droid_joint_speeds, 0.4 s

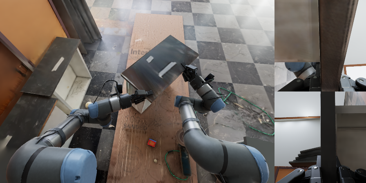R joints -96 -143 -74 43 132 95, 837 -287 440, 80 59 9, 5 7 -100, 21. L joints -88 -122 -107 41 24 -79, 618 -102 441, 44 -90 -5, -4 -8 100, 22. Camera 256 -72 1091, 49 5 -87, 11 -99 0

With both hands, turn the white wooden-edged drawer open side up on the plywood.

[-0.01, 0.07, -0.03, -0.17, 0.01, -0.11, 1.00, -0.01, -0.04, 0.05, 0.13, 0.02, -0.21, 1.00]
